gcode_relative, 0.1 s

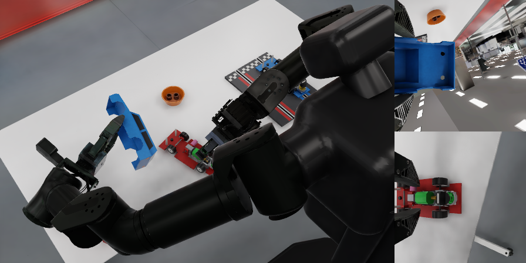R 372 79 65, 43 12 -90, -28 96 0, 36. L 505 251 190, 39 -92 6, -36 -10 93, 80. Camera -280 566 1170, 51 -36 -78, -59 -81 -1

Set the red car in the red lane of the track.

T1 G91 G1 X-0.5 Y0.5 Z0.2 A0.1 B0.1 C-0.1 S35.9
T2 G91 G1 X-1.8 Y-1.8 Z1.8 A-2.4 B0.3 C-1.2 S68.1
